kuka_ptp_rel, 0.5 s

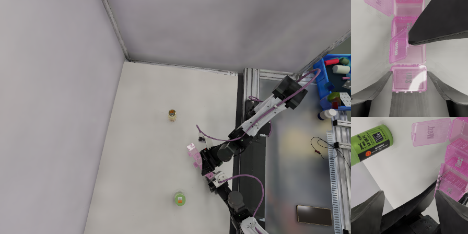R joints 53 85 39 3 10 99, 237 14 88, 58 47 -66, -52 -42 -75, 61. L joints -56 88 12 51 -7 -4, 203 38 28, 60 -68 -43, -75 -66 0, 38. Camera 384 42 1044, 3 -27 -96, -99 -14 0

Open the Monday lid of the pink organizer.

R: PTP_REL {A1 0.02, A2 0.04, A3 -0.12, A4 0.05, A5 0.23, A6 0.07}
R: GRIP(59.9)
L: GRIP(0.0)
